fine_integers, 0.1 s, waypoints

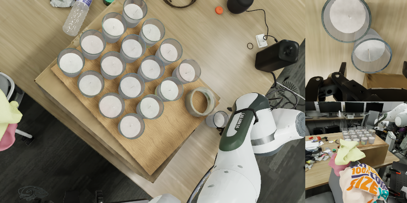R 514 -536 107, 12 18 -98, -83 55 0, 80. Camera 447 12 1114, 12 -25 -96, -1 -97 26
51360,-53590,10694,-13919,25986,1505,8020

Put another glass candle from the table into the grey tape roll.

51682,-54188,9540,-13826,26093,1453,8018
